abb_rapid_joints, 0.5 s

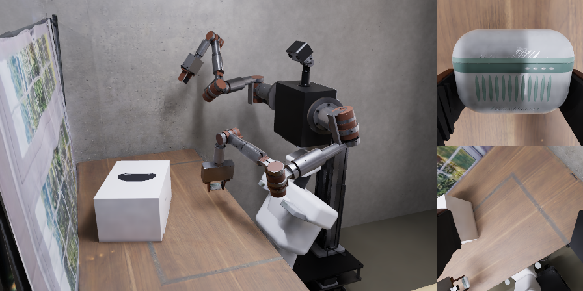R joints -1 104 131 -118 -71 130 -29, 470 -433 516, 57 -3 -82, -55 -76 -35, 72. L joints 18 74 -18 -82 -76 83 18, 474 109 96, -2 -29 -96, -100 5 0, 61. Camera 1037 1672 915, -33 -88 -34, -94 35 0
T_ROB_R: MoveAbsJ [-1.2,104.0,131.0,-118.4,-70.6,130.1,-29.1], vmax, fine, tool0;
T_ROB_R: g_MoveTo 72.0;
T_ROB_L: MoveAbsJ [18.1,74.5,-18.3,-82.5,-76.4,82.7,18.1], vmax, fine, tool0;
T_ROB_L: g_MoveTo 61.4;

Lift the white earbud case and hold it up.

T_ROB_L: MoveAbsJ [18.2,65.4,-24.6,-83.7,-83.6,83.3,32.5], vmax, fine, tool0;
T_ROB_L: g_MoveTo 50.0;
